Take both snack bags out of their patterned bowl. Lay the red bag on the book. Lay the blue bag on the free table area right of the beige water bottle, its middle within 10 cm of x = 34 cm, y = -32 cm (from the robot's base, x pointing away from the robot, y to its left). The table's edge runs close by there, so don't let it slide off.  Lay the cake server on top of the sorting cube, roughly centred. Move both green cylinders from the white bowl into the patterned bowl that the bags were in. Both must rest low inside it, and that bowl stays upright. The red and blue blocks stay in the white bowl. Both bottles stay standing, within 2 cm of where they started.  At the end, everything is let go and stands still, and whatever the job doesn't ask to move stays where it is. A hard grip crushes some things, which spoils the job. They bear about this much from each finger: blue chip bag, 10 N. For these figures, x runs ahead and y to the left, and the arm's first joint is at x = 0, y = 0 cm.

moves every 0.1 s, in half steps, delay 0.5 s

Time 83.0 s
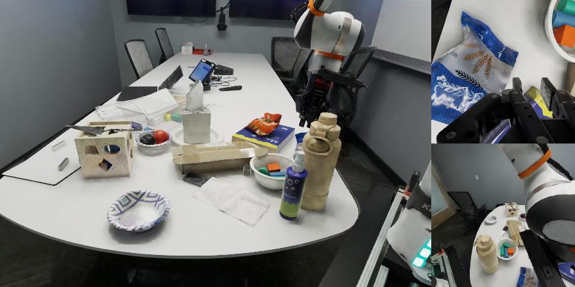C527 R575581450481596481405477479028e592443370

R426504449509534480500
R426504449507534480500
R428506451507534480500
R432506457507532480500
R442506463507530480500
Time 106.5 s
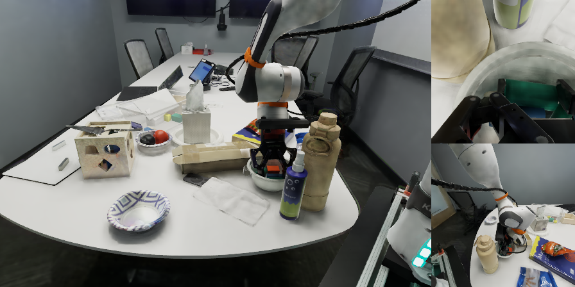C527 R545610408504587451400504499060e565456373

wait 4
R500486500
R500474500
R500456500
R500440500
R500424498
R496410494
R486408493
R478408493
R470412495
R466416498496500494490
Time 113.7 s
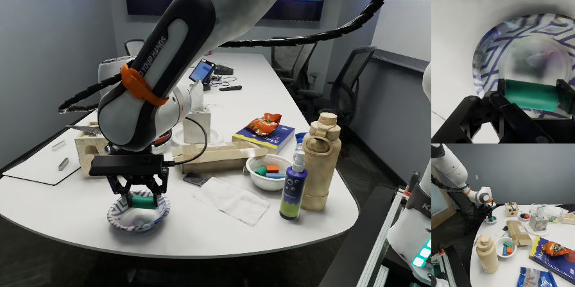C527 R456607376503600501400503497060e542470341

R488506497496502508490
R488506497496504506490
R490506498496504506490
R492506500496502506490
R494504500
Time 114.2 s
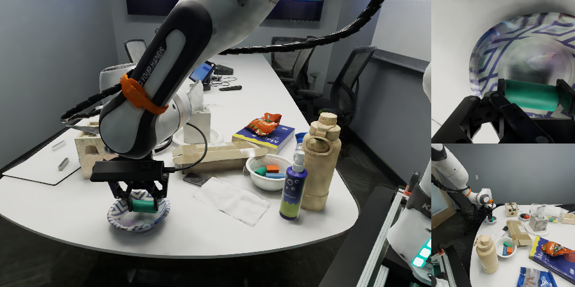C527 R456610376503600501400503497060e541472342

hold
hold
hold
hold
hold
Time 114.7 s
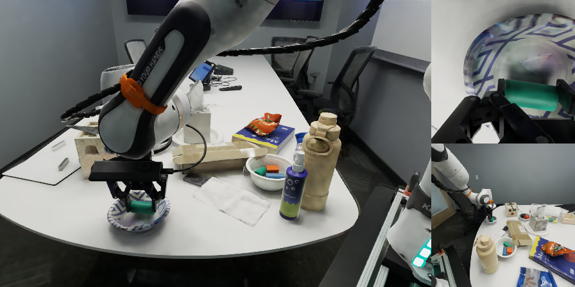C527 R454610375501600500400501499060e540472342

hold
hold
R502498500500500500514
R502498500500500500507
R502498500500500500507
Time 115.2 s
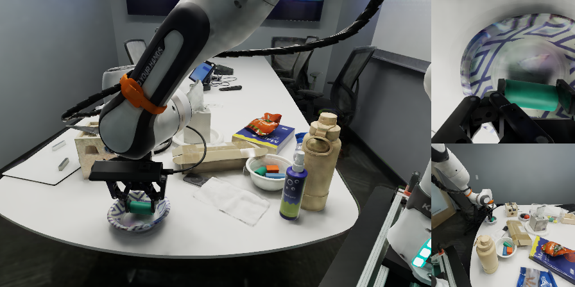C527 R454611375499600499400499499060e540472343

hold
hold
hold
hold
hold
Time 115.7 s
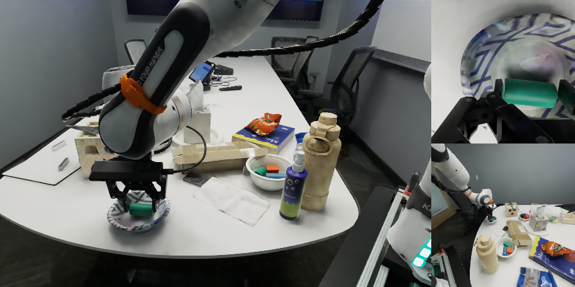C527 R454611375499600499400499498066e540472343

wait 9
R502472500
R502446502
R510422504
R520408505
R542408508492506502500
R557414513484510505500
R573426519476514509500
R581434526471514513500
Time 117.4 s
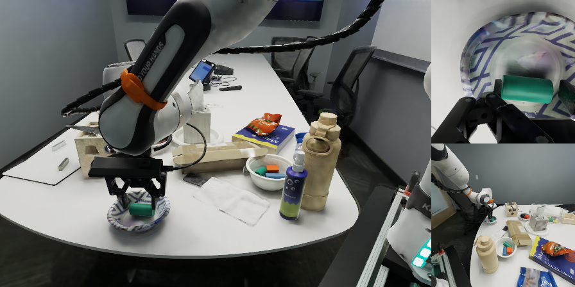C527 R453607376498600499400498499067e542470343

R583440530469514515500
R583444528469514517500
R581452528469516519500
R579460528469516521500
R579470530469516521500
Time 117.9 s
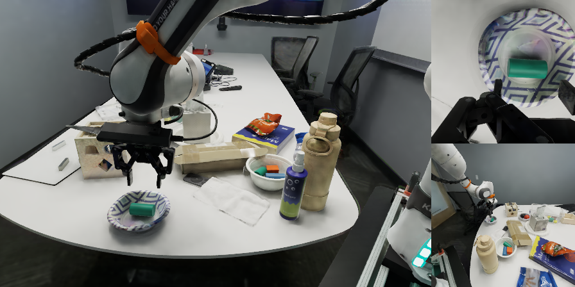C527 R458593379492599493400493505067e551460346

R579476534469514519500
R579482534469514519500
R574486535467514519500
R570488537467514519500
R570490539469514519500
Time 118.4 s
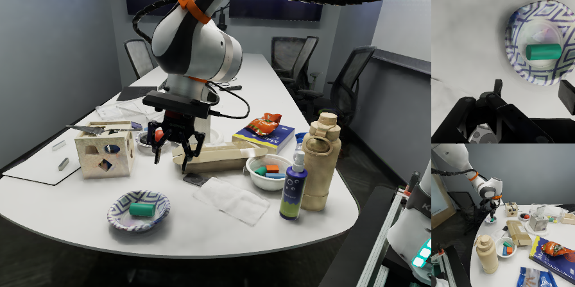C527 R473585388479595476403483518067e564450354

R568492543469514519500
R568492543469514521500
R570492543469514521500
R570496545469514521500
R572500545469516519500
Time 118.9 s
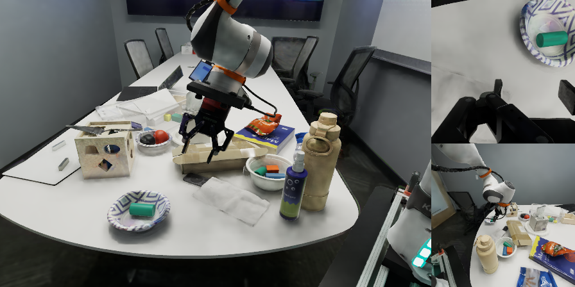C527 R488583396465586463408476531067e572447360

R572508545467516519500
R572514543471512515500
R574520543477510511500
R574524541484506505500
R572524539490502504500
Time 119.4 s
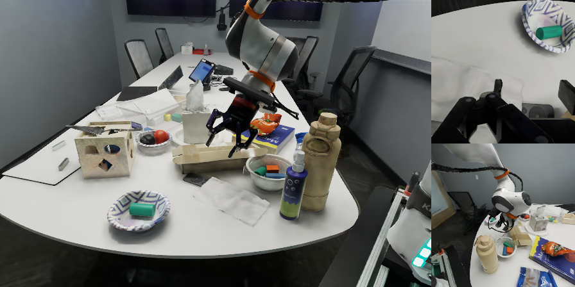C527 R502582404450573453416471545067e577447367

R574526537492498500500
R581526534494496498500
R581528530494496496500
R575526527494494496500
R565524523494494496500
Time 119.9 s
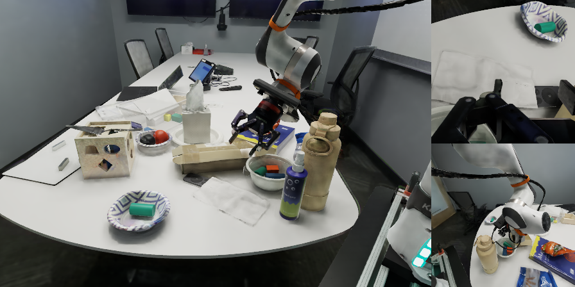C527 R518584412439561449423469556067e579449375

R545518516494494496500
R537516516494494496500
R531514513494494496500
R531512513494494496500
R531512513494494496500
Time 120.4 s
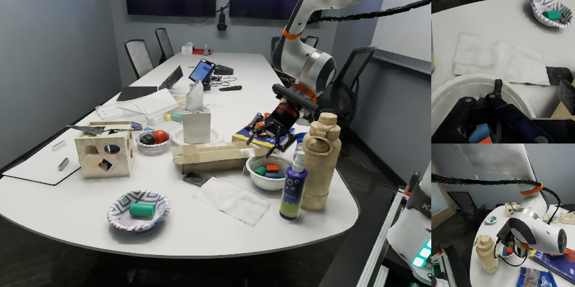C527 R531588417438560450424469557067e580451379

R531512513494494496500
R531512515494494496500
R531512515494494496500
R529510513492494496500
R524508511492494496500
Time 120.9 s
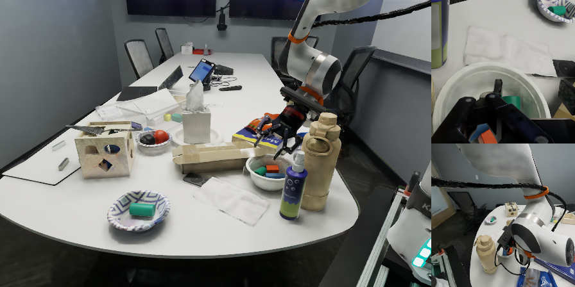C527 R536590418438560450424468557067e580452382

R518508511494494496500
R514506511494494496500
R512506509494494496500
R512506509494494496500
R512506509494494496500
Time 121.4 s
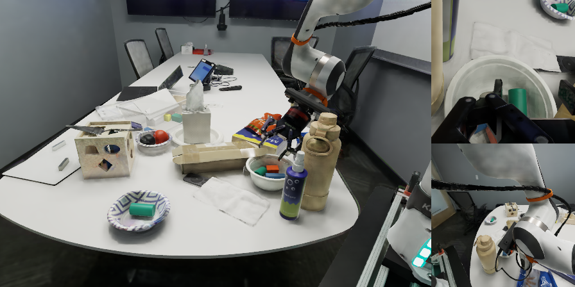C527 R540591419438560450424468557067e580453383

R510506508494496496500
R508504508494498496500
R504502504
hold
hold
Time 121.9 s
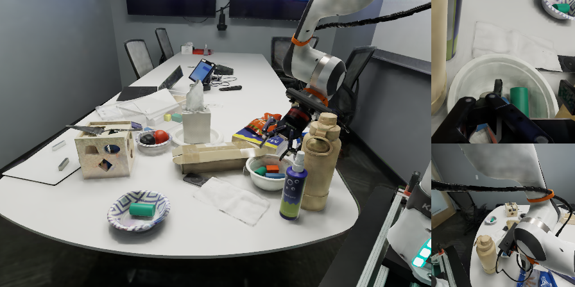C527 R541591419438560449423468556067e580454384

R498496498
R498496498
R498496498
R498496498
R498496498
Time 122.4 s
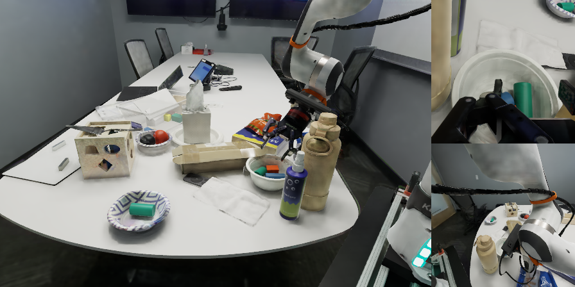C527 R542592420440560446422471555067e579455386

R498496498
R498496498
R486514493502500500466
R476528489502500500466
R471538487502500500469
R471546487502502500479
R474552491504502500489
R480552497
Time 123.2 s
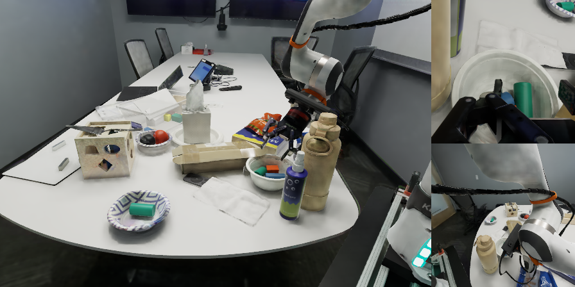C527 R542592420440559446422472556065e579456386

R482548501506502500500
R484544503506502500500
R484542505508502500500
R484542507508500500500
R484540507508500500500
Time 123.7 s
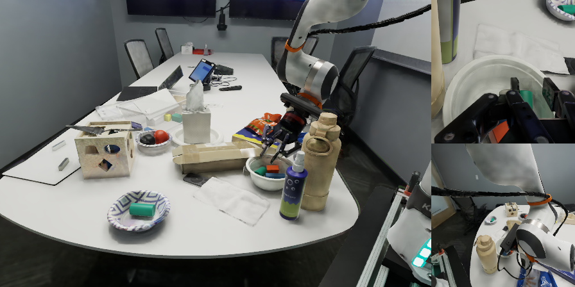C527 R538595417440558445422472556033e577457386

R488536507508500500500
R492532510508500498500
R494528510508502498500
R494526510508502500500
R494526510508502500500
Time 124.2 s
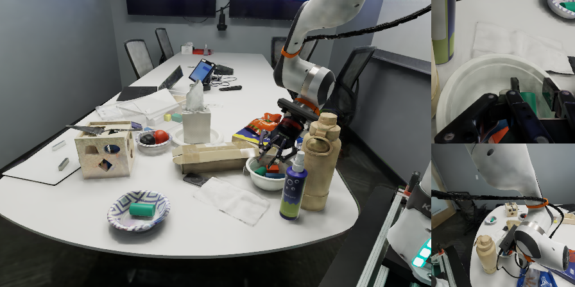C527 R536598416440558445422473556033e575459388

R496522506506500500500
R498518502
R498510502
hold
hold
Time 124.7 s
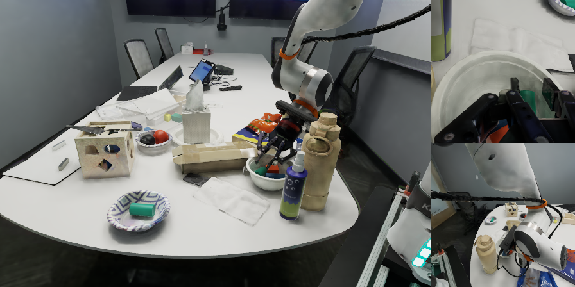C527 R535600417440558446422472556033e574460388

R500496502
R502496500
R502496500
R502496498
R502496498
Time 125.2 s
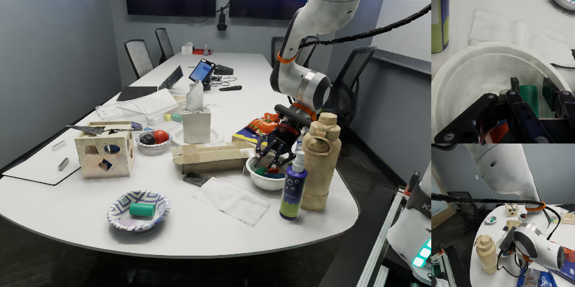C527 R535603417440560447422471555033e572461389

R502496498
R502496498
R502496498
R498504496
R496510496
R492514494
R490520492
R490524492
R490528492
R492528494
R494522496
R494516500
R496512502
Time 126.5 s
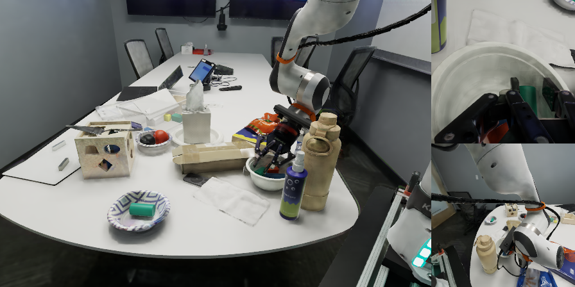C527 R534603417440559447422471556033e572462389

R496510504
R496510504
R496510502
R496510502
R496508502
